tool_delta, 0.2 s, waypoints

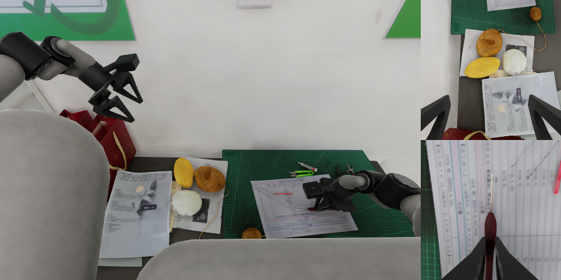R 336 631 311, -28 96 -3, -6 1 100, 9. L -205 327 440, 57 82 -2, -3 0 -100, 79. Base. Camera 678, -1 71 70, 100 2 0

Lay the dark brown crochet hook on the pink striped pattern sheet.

R508505506501500495494 L500500500500500500499
